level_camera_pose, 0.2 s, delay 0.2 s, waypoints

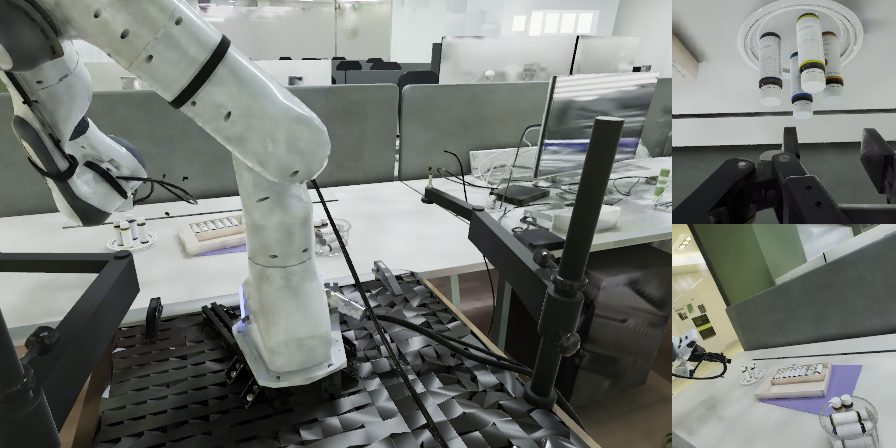R -573 367 1030, -21 70 68, -96 -3 -27, 37. Camera 525, 0 38 93, 100 0 0
R357592508479570568404497473037

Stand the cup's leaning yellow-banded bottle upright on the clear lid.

R356592508479570568404498473037
